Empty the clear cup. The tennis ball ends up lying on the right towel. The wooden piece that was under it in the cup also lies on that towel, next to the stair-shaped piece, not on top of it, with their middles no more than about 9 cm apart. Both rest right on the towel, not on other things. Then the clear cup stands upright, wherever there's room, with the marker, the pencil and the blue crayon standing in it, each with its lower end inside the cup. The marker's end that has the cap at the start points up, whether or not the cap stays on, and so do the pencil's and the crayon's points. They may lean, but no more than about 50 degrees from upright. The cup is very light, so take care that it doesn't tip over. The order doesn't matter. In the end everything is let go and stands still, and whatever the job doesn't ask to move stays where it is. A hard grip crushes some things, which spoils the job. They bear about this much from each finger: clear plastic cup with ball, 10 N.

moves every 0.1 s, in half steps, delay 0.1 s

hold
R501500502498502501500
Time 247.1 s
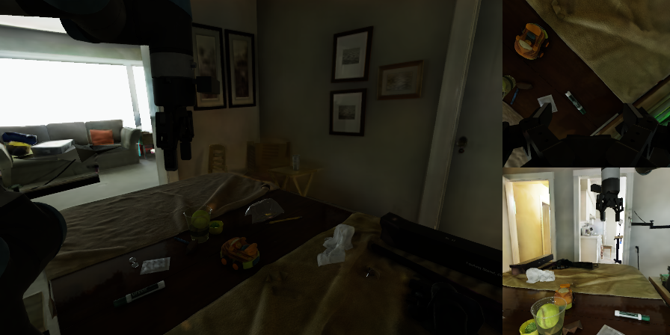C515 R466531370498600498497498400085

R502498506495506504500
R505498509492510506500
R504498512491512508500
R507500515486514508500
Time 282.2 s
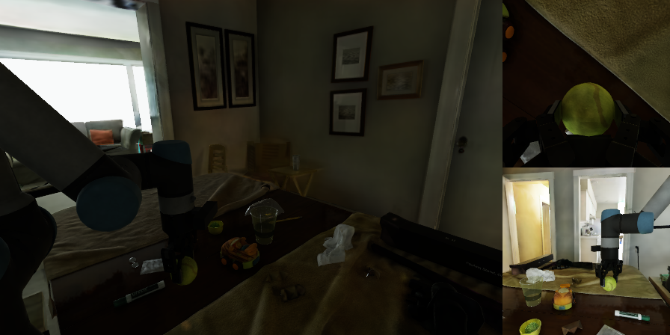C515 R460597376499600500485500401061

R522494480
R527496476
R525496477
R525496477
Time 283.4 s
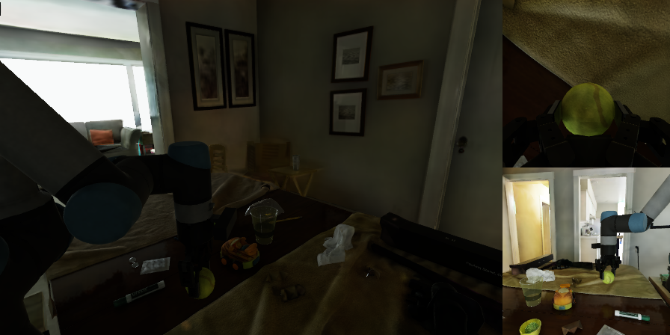C515 R473597364500600500485500401061

R527502476
R527502476
R522502480
R522506480
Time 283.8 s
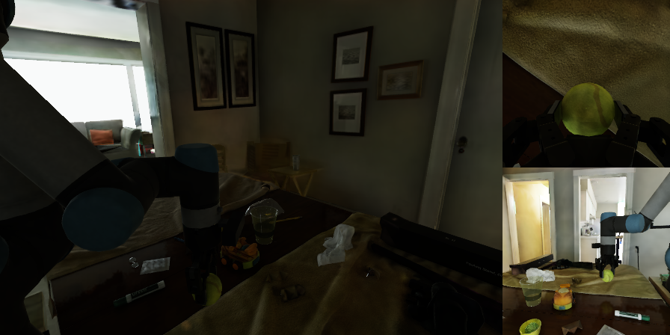C515 R477597361500600500485500401061

R524508478
R527510476
R525508477
R525508477
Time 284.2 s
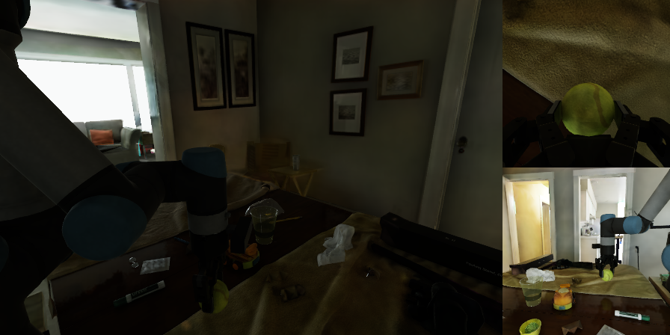C515 R481599357500600500485500401061

R525508477
R525508477
R517506483
R516510485
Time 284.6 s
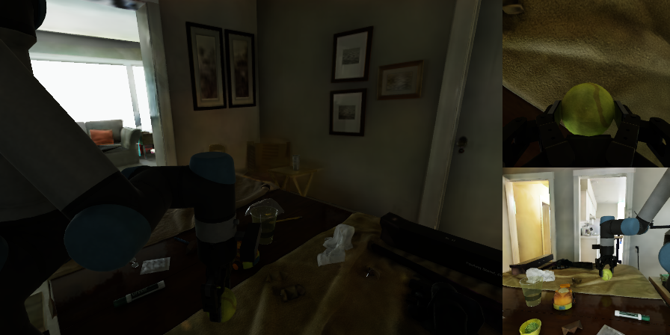C515 R485600353500600500485500401061

R514512486
R516514485
R513512487
R513512487
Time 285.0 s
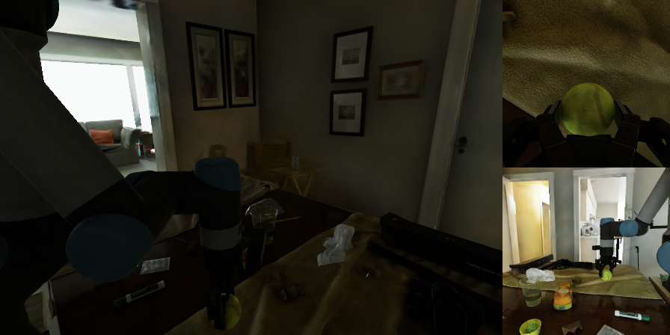C515 R487602351500600500485500401061

R511512488
R511510491
R509508492
R509508492
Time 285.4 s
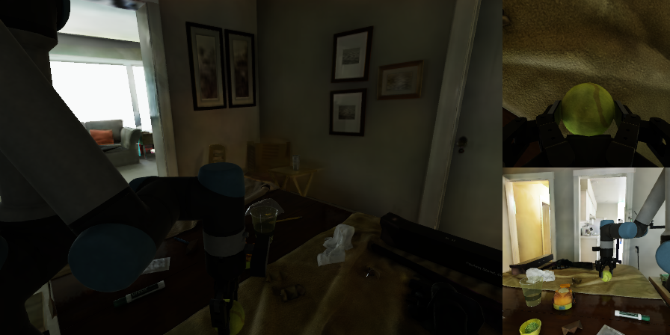C515 R489604349500600500485500401061

R508508491
R507508492
R505508493
R505508496
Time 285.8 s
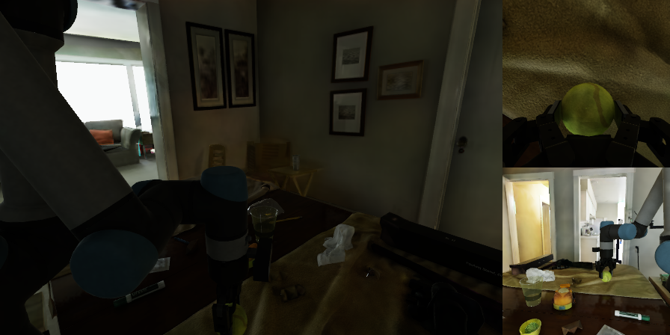C515 R490605348500600500485500401061

R503508497
R503506497
R502506496
R502506496
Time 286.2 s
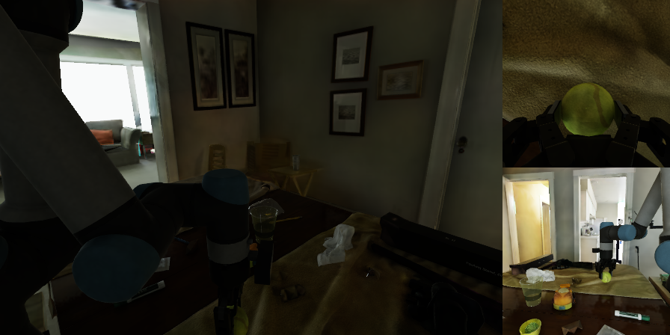C515 R491607348500600500485500401061

R502506496
R502506496
R502506496
R502506496
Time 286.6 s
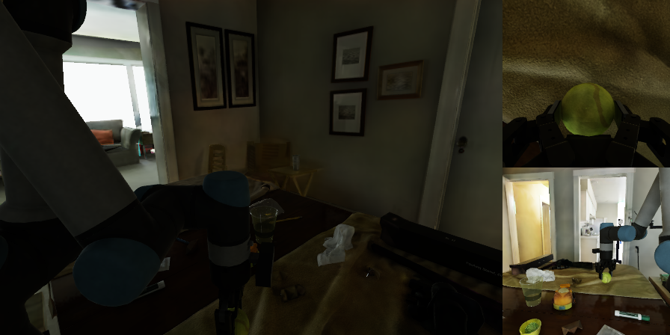C515 R491607348500600500485500401061

R500506497
R500506497
R500506497
R499508498
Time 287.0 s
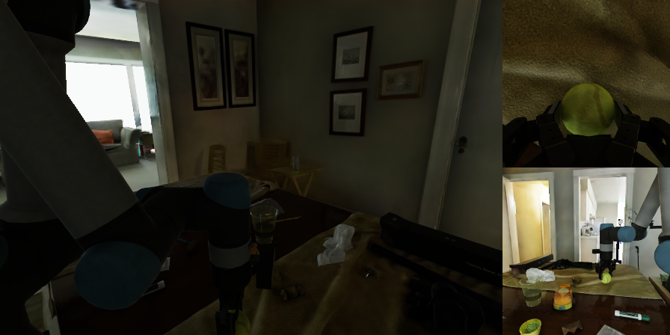C515 R491608347500600500485500401061

R499506498
R499504498
hold
hold
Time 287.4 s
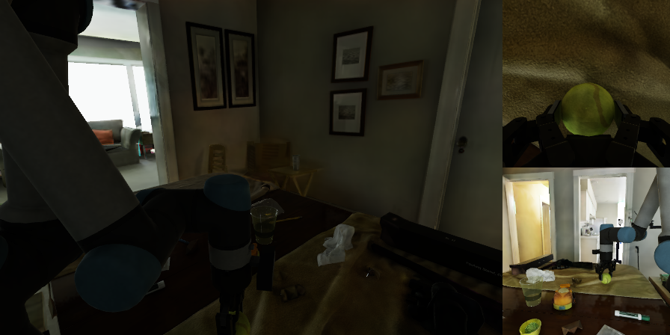C515 R491609347500600500485500401061

R499504498
R500506500
R500504500502500499517
R500502500502500499517
R500500500502500499517
R500500500500500500513
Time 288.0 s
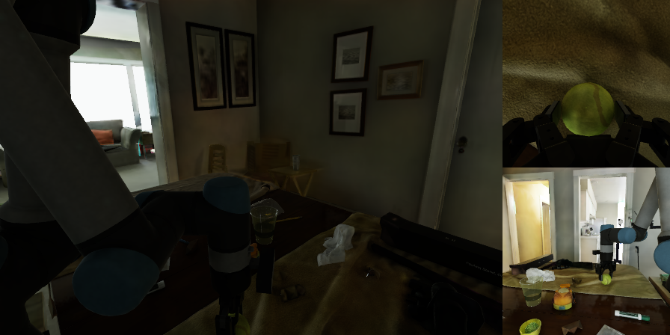C515 R491610347500600500485501401071

hold
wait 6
R500480500
R500460500
R501428502
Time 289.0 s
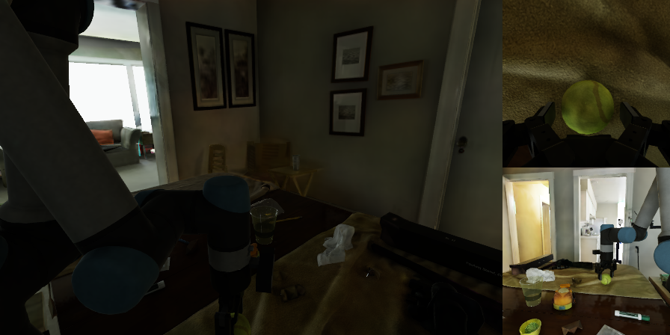C515 R491608347500600500485500401077

R501414502
R503396500505484496483
R503392500509468495483
R503388500512458496466
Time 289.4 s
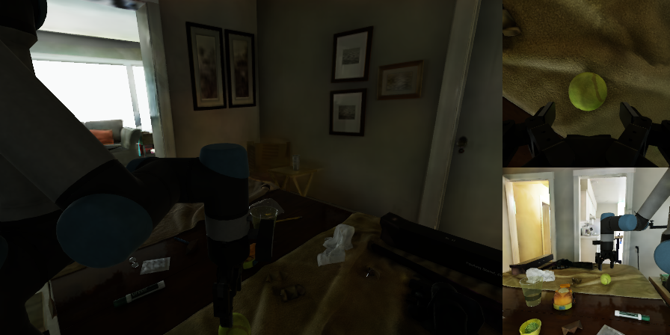C515 R491590347501600503494503400063

R501388502512458496481
R502388499513460494466
R502388499512458493481
R502430499507474497483
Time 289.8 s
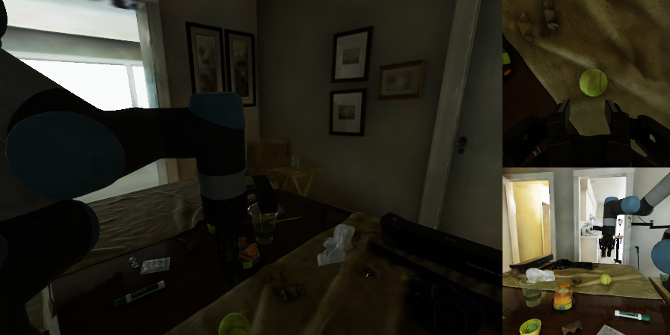C515 R491572347501599511517510402036

R500470500503488497500
hold
hold
hold
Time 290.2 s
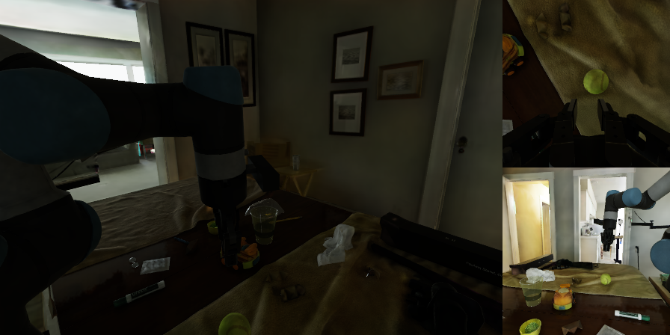C515 R491566347502599513525512404026

hold
R503500503
R503502513500490500500
R505508529503478500500
R506514546507466499500
R507520563510456500500
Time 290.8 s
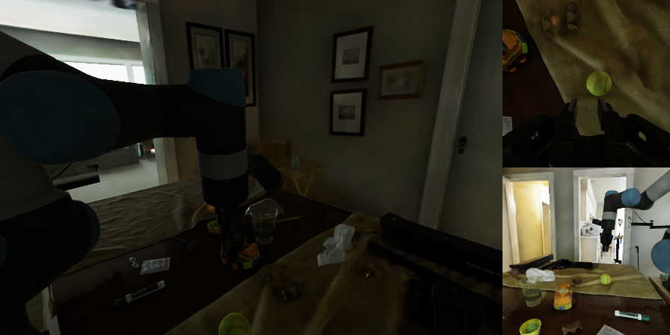C515 R491567351501599514533513407026

R505524580512446498500
R501528594512436498500
R494532605513430497500
R489538614516424497500
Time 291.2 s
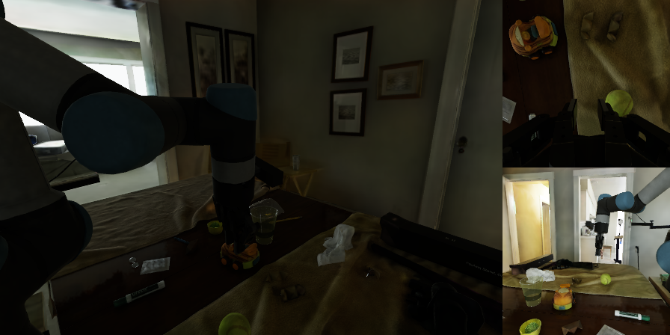C515 R492571365495598521563519425026

R481542623519420495500
R470546629522416495500
R460548632522414495500
R450552633523414497500
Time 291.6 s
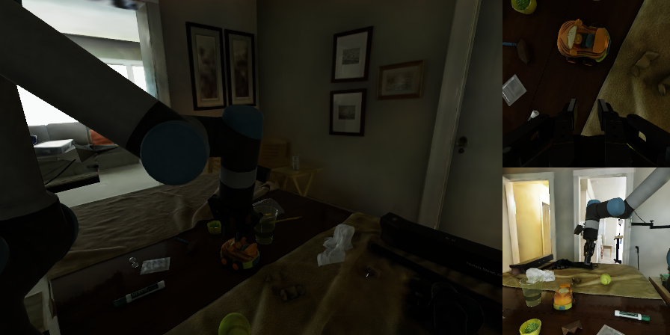C515 R487580390484595528594524475026

R439556631525414496500
R428558627527416496500
R420558623527418496500
R415556614527422496500
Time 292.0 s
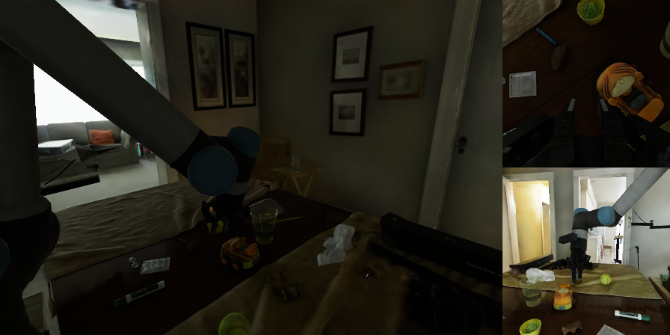C515 R476589411472591531595521524026

R410556605527426496500
R409554591526432497500
R410550580524440498500
R416546568523446500500
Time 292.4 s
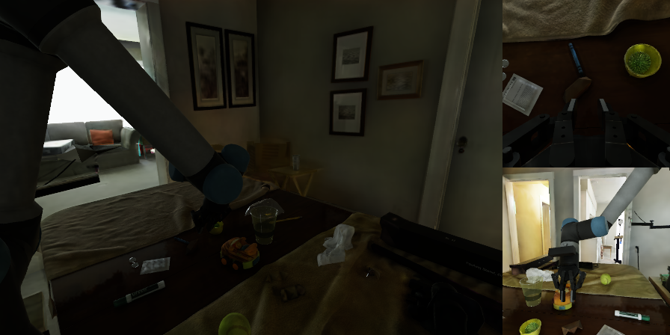C515 R460599429459586530574512566026

R425540557521454501500
R438534544517462499500
R453524530513474500500
R469516519507484499500
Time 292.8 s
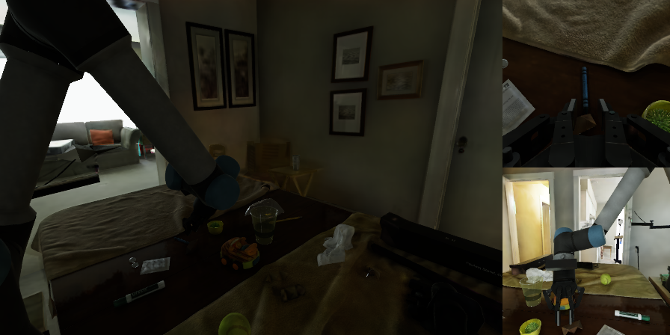C515 R448605439451583529553502585026

R486508508503494500500
R495504504
hold
hold
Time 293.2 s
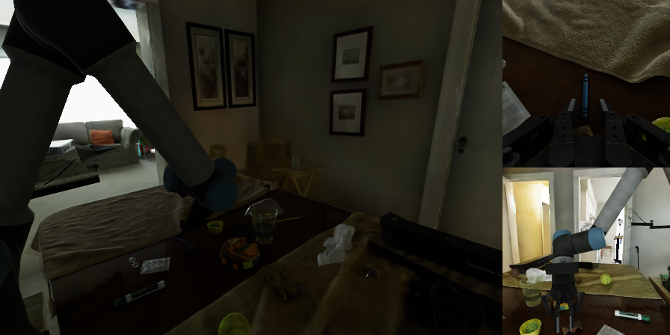C515 R445607440450582528549500587026

hold
R499516498
R498540494500504500500
R497550493500506500500
R497534493500506500500
R497512497
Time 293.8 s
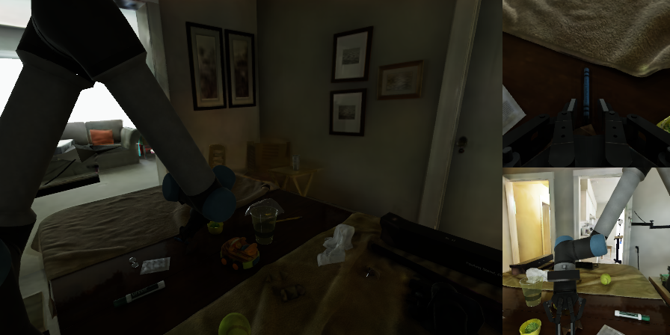C515 R445613440451582530551499586026

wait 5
R502502499
hold
R502504499
hold
hold
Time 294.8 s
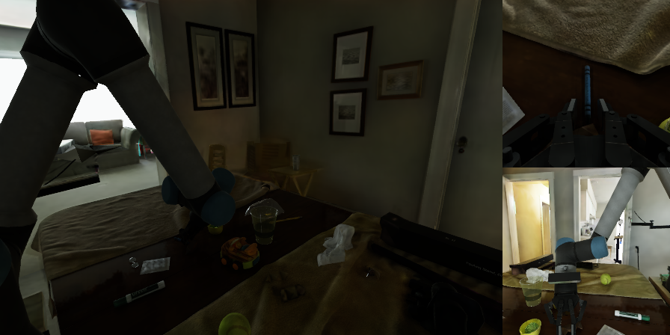C515 R445614440451582530552500586026

R500502500
hold
hold
R500502500
hold
R500504500
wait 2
R500502500
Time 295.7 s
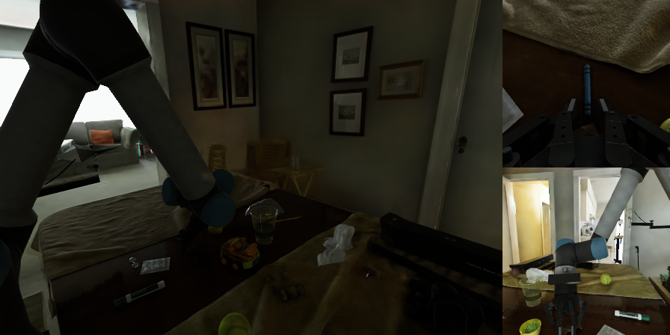C515 R445615440451582530552500586026

hold
R500504500
hold
hold
hold
R500502500
hold
R500504500
R500500500
hold
R499498498
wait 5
R502496499
R500496500500500500474
R500498500500500500474
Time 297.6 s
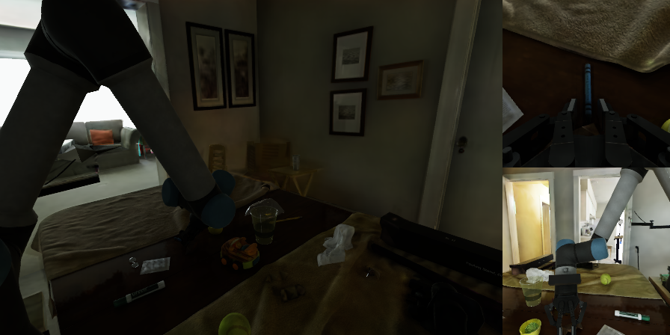C515 R445615439451582530552500586026

R500500500500500500474
R500500500500500500490
R500500500500500500493
R500500500500500500493
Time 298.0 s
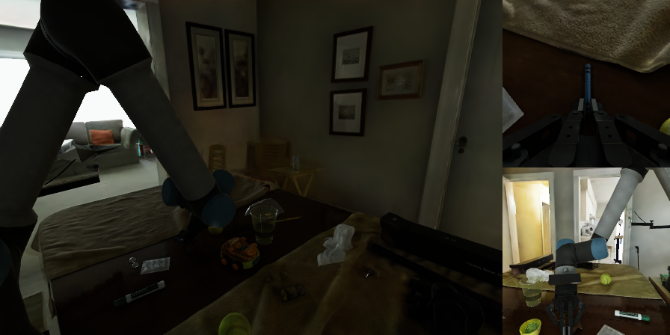C515 R445615439451582530552500586007

R500500500500500500493
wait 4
R500488500
R500476500
R501444502
R501424502
R504400502497492487493
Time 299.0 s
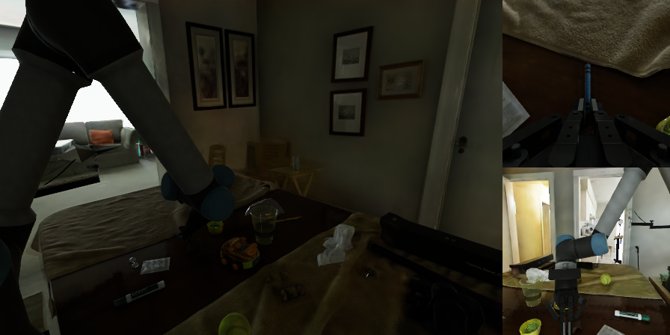C515 R444609439451582530552500586007

R503396500495484471493
R504390502493478462493
R504390502494480461493
R504388502493480462493
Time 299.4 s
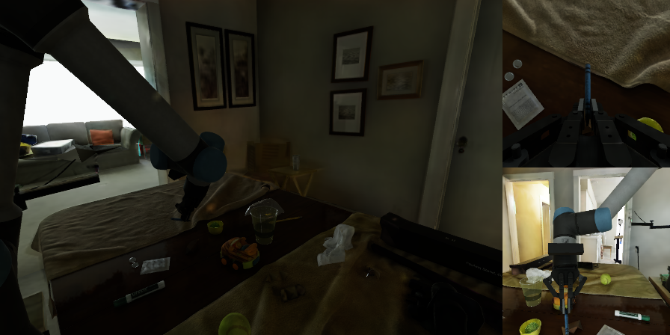C515 R445590439463590522543495590007

R503388500494480461493
R501388502493478462493
R503390503493478462493
R501428504496486475493
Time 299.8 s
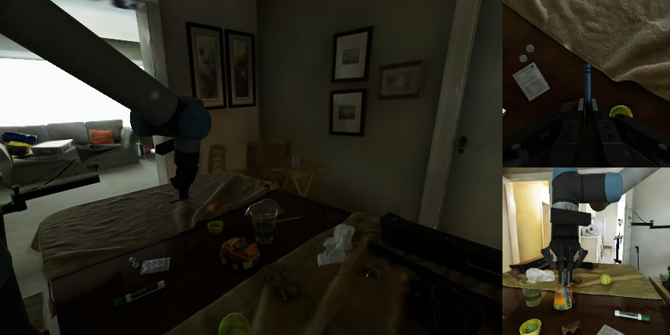C515 R445570439483598514529491595007

R500468503500494490493
hold
hold
hold
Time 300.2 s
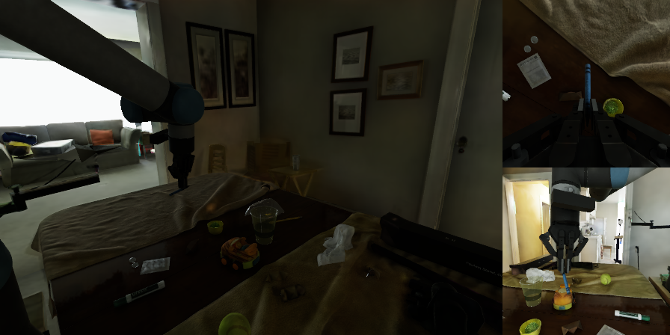C515 R445564439490599513524490596007

hold
R521502507501498494493
R569508519502490483493
R638516535502480468493
R700524542501470453493
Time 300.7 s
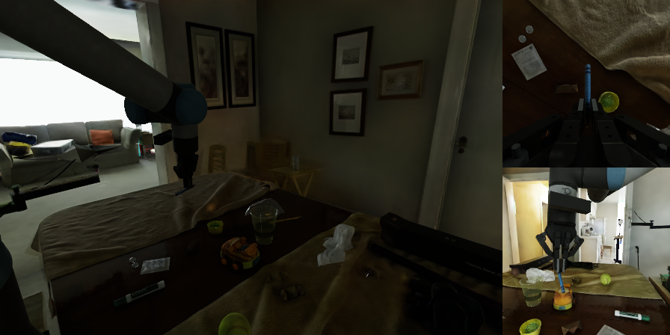C515 R453565441496599513520488597007

R742528539496468444493
R759528526491468441493
R752526511486472442493
R724524495483476447493
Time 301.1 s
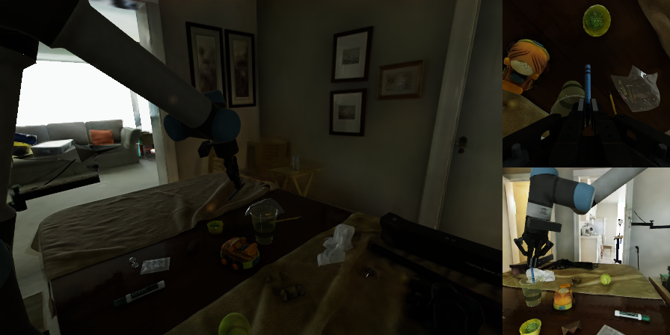C515 R496569447528595513496488599007

R676520487482484458493
R612514487487492474493
R551510493494498489493
R513508497
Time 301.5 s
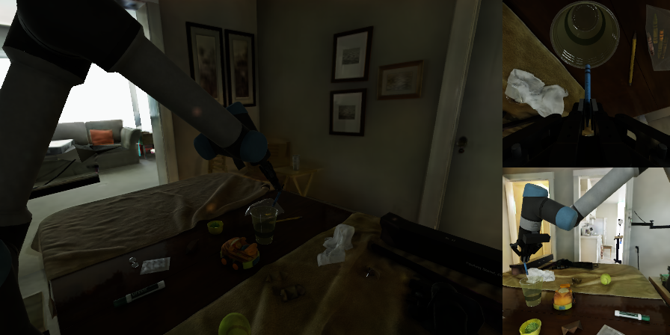C515 R524571446549587509484499599007

R504506499
R503506500
R502506499
R502506499
R502504499
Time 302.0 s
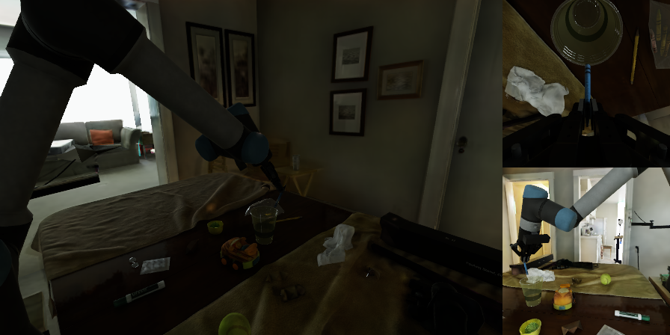C515 R525571445549587508484500599007

hold
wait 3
R490526500
R468580498
R443626492
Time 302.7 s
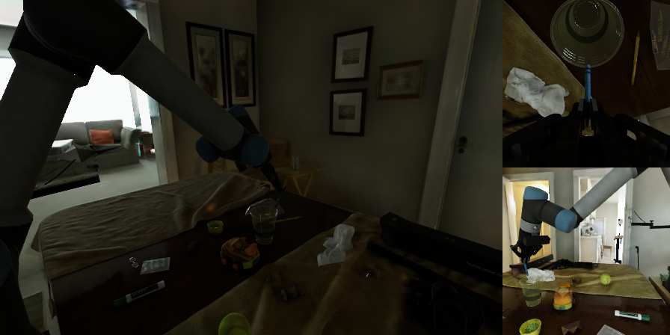C515 R525575445549587508484500599007

R443616489
R465562495
R487518500
R497502503
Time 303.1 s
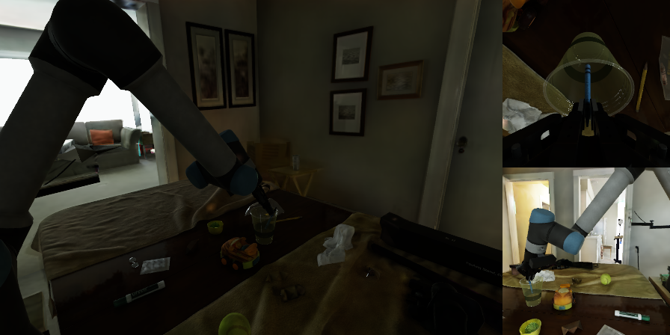C515 R517591444550587508485500599007

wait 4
R494508499
R492514499
R492516499
R494512499
R497508500500500500514
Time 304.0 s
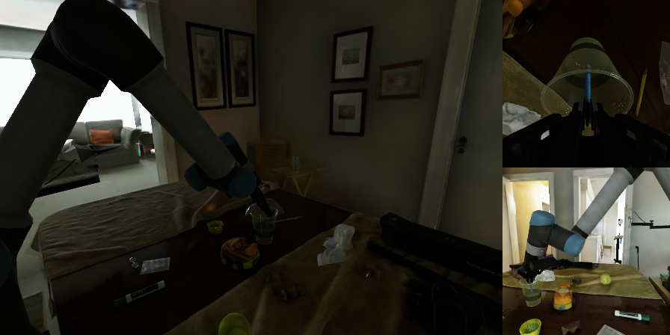C515 R516593444549587508484500599007

R497504500500500500511
R499502498500500500511
hold
hold
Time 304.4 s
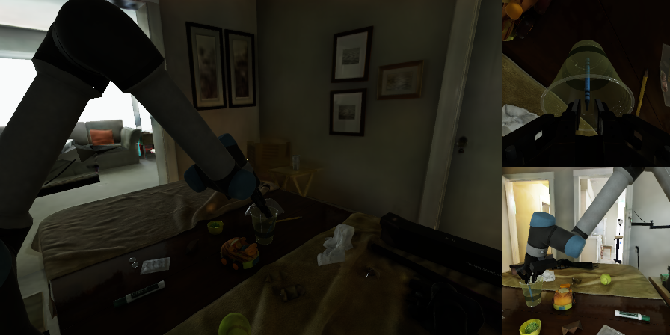C515 R515594444549587508484500599018

hold
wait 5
R494484499
R492470499
R480446498
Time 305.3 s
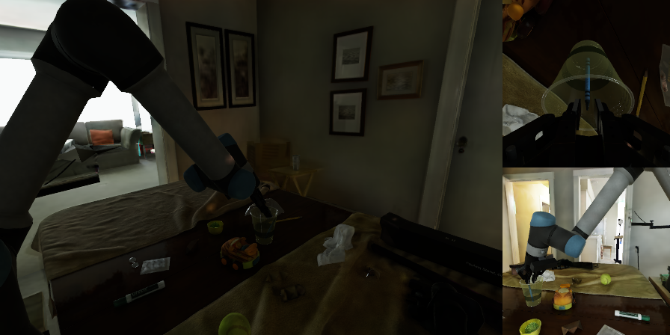C515 R515593444549587508484500599018

R475430497
R466410496
R463400496
R475390497488488502520
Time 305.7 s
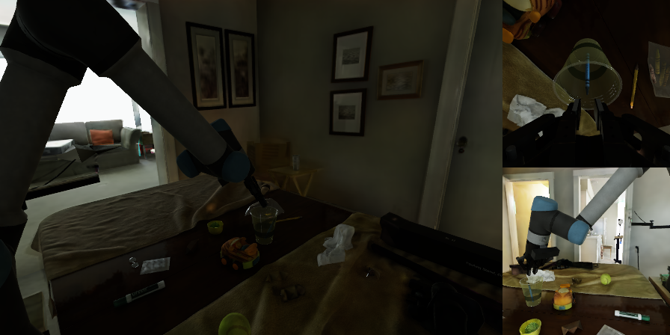C515 R510581443549587508484500599018

R488386497475478504520
R500424500480482503519
R498464501491494502507
R500494503
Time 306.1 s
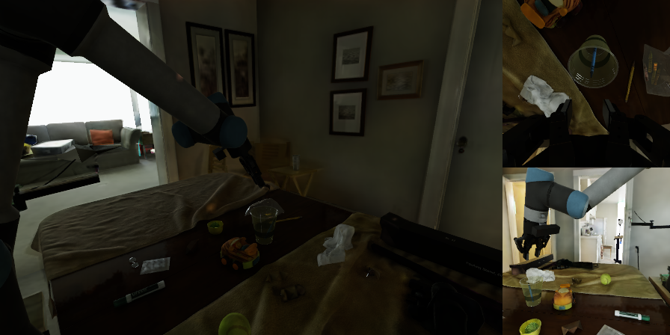C515 R508565442547588503475510596038

R500494503
R500496503
R500496503
R498496501
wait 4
R490504498
R460520491497496500500
